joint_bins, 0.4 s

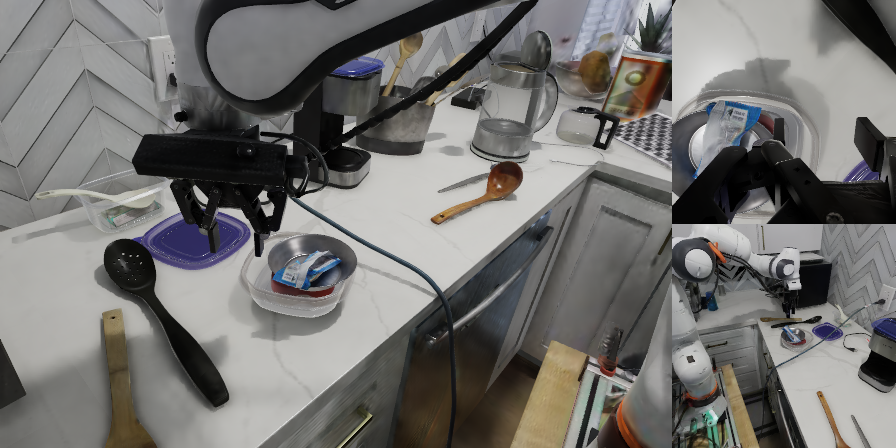R joints 11 0 10 -114 -2 115 80, 523 190 132, 0 -2 -100, 86 52 -1, 54. Camera 159 509 468, 47 -70 -53, -81 -58 6

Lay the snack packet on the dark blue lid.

121 107 120 107 132 128 144 158
